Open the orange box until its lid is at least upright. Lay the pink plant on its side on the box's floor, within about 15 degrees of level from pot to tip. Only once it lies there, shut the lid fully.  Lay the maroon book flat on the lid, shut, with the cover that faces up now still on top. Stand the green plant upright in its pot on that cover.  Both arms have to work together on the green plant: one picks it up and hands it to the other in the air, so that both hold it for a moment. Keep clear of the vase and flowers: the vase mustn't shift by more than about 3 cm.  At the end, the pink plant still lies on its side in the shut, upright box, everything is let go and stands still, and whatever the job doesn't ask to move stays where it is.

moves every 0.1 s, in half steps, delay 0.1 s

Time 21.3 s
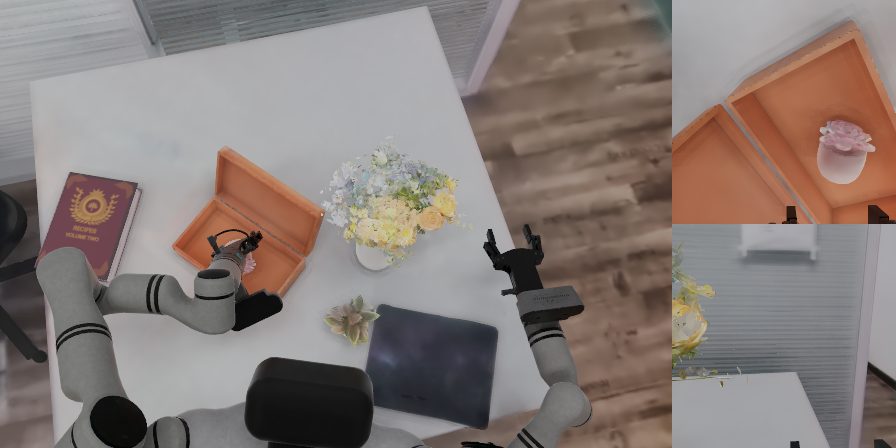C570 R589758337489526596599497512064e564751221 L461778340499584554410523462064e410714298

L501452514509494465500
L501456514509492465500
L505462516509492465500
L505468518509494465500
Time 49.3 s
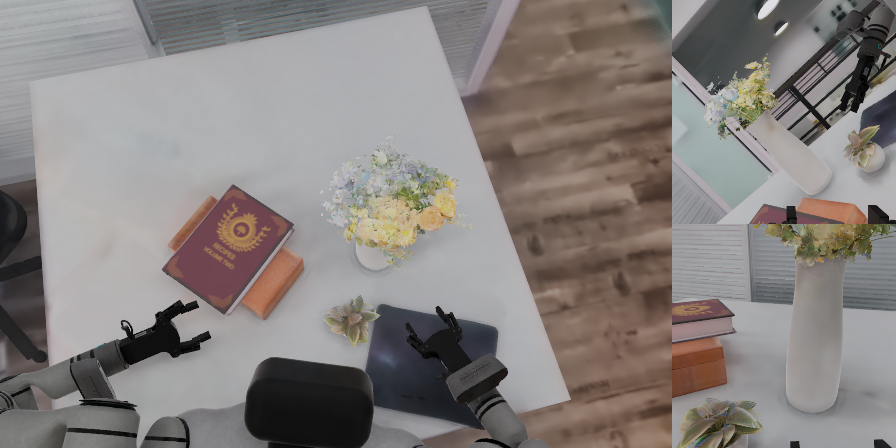C570 R550787301457543580587497548064e558739192 L448770298591511540524565427064e377712250

R475528468494494500500 L521492490485512491500
R474524470494494500500 L521494488485512489500
R461530461494490498500 L527494484477516486500
R471524468496492498500 L521494488485514489500
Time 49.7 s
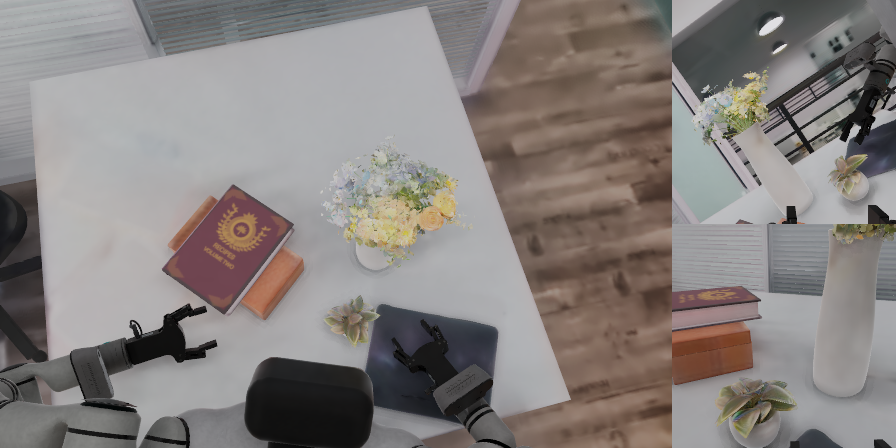C570 R543794293453547575584499554064e558736189 L453769294595507529522550416064e378713255

R472526470496494498500e501488488 L521492490485512489500
R461532463496492498500e501486486 L527494484477516486500
R473526468496494500500 L521494488485512489500e513522509
R482520475496496500500 L523494488483512487500e515524509
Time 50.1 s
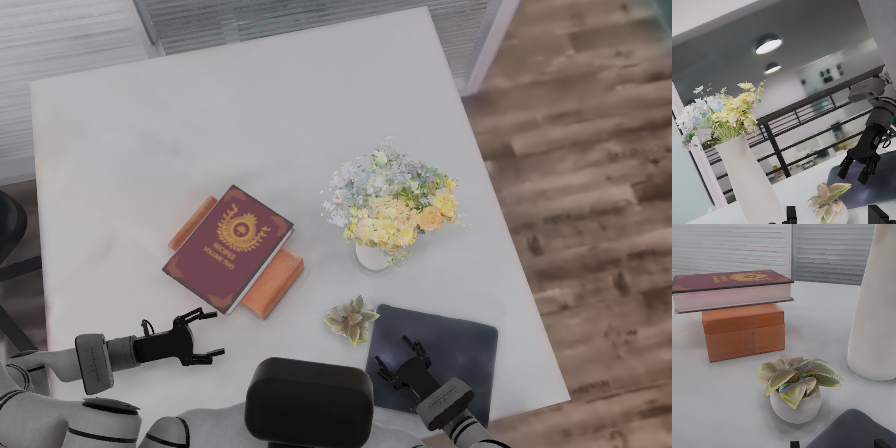C570 R537799287450549571581499558064e557735187 L457768292598502519517538409064e381716260

R474520474496494500500 L527494482475516484500
R481516481 L523494488485512489500
R494506494 L523494488485512489500
Re516492495 L523494484479514486500
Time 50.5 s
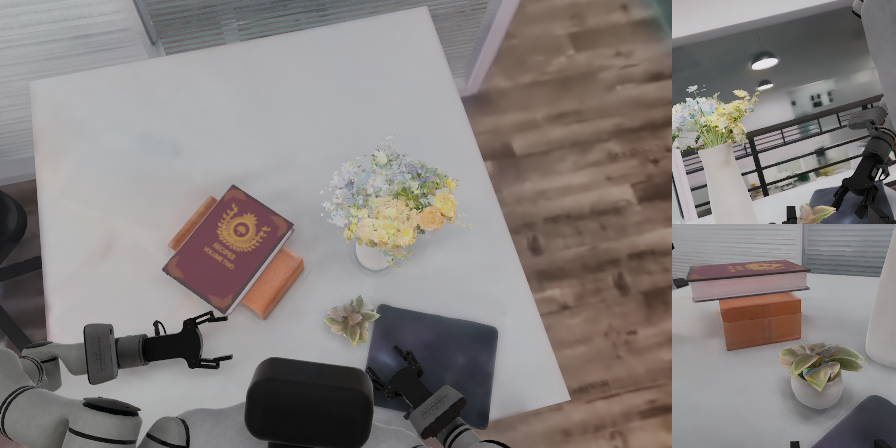C570 R533802284448550569580500560064e556734186 L461767289599497512512525404064e384720262

Re518492495 L521494488485512489500
L519494490487510491500
L517496491487510491500
L517496491489510491500
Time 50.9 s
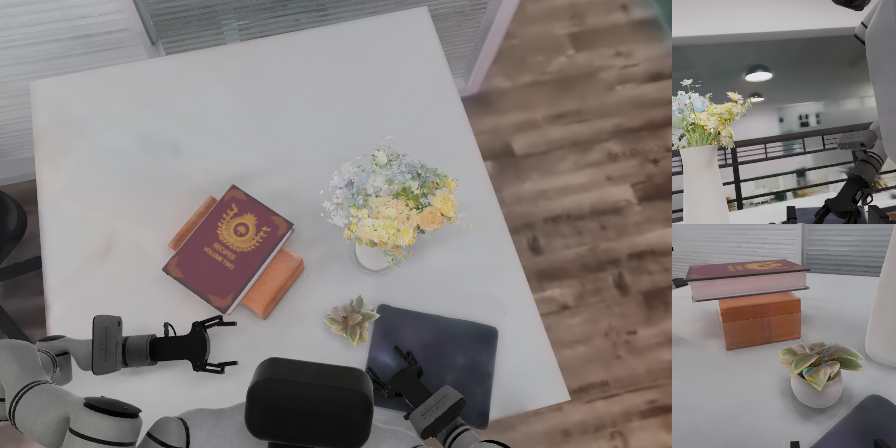C570 R533802284448550569580500560064e558733186 L465766287599490504505511401064e388725266

L515496491489508491500
L511496493491506493500
L511496493492506495500
Re514494497 L513496493490506495500
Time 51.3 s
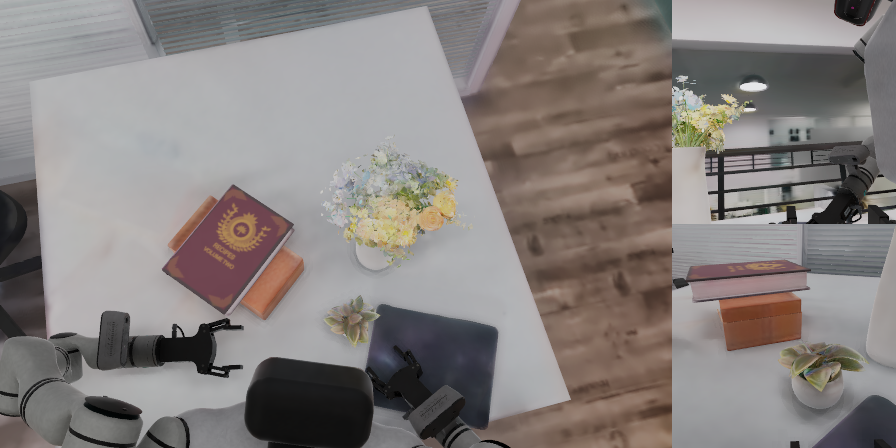C570 R533802284448550569580500560064e558733186 L467766285599485500501503400064e392729267

Re514494497 L512496495492506495500
L506498500e510512495
Le504508494
hold
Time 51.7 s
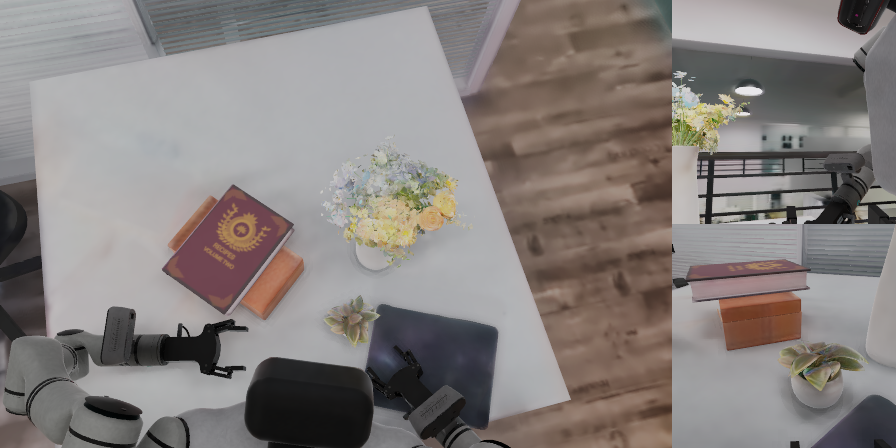C570 R533802284448550569580500560064e560733186 L468765285599483498498500400064e393731267

hold
hold
hold
hold
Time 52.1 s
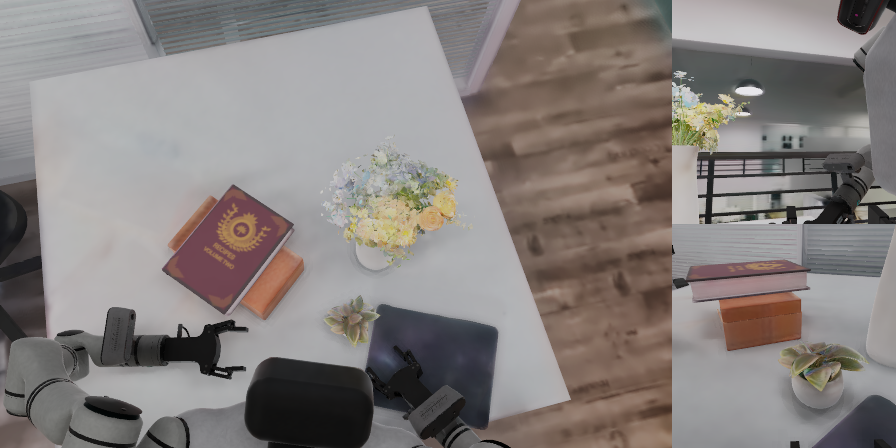C570 R533802284448550569580500560064e559733186 L468765285599483498498500400064e393731267

hold
R485502517506500506500
R471506534515500511500
R458506551519500515500
R455506560519502517500
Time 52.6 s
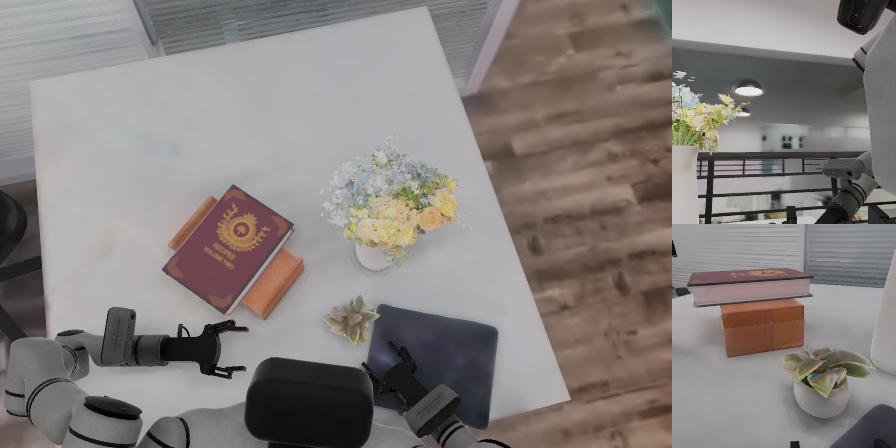C570 R530803288445543572579499561064e558736189 L468765285599483498498500400064e393731267

R469498539511502511500
R474498532504500506500e514512519
R473506536e520512521
R478510532
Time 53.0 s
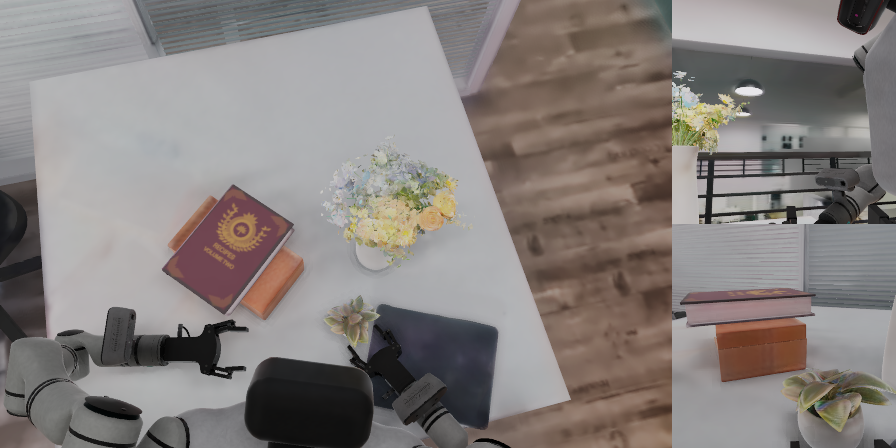C570 R523804296443535575580500561064e557742196 L468765285599483498498500400064e393731267

R484506525
R482504523
R480504522e513506515
R482504521e519506515
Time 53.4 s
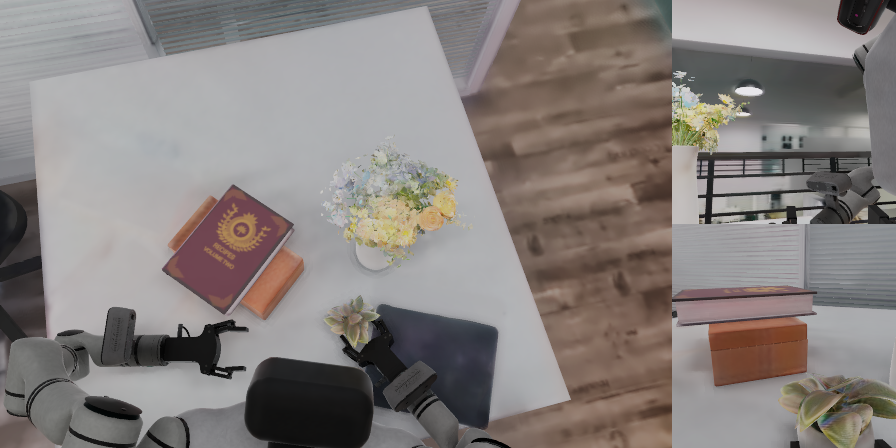C570 R519806301443535575579499561064e558744199 L468765285599483498498500400064e393731267

R489506519
R495504510500502500460
R496500504500500502460
R498500500500500502460
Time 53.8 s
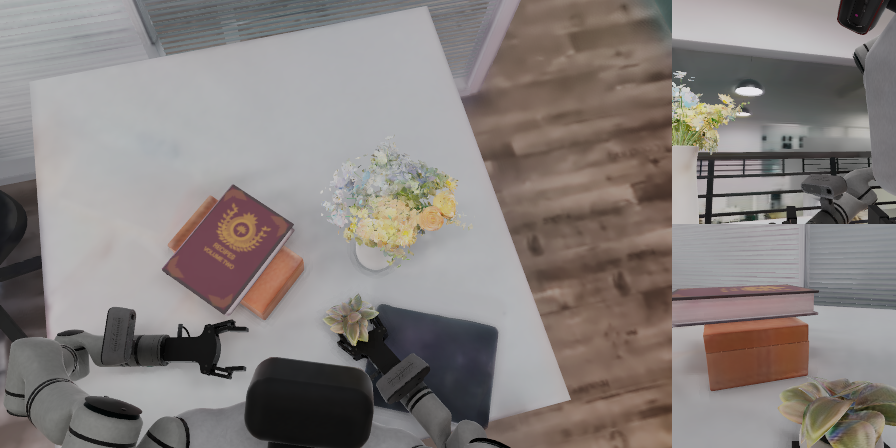C570 R517807304443535575580500560062e559745202 L468765285599483498498500400064e393731267

R498500500500500500460
R500500500500500500460
R498472498
R494444496
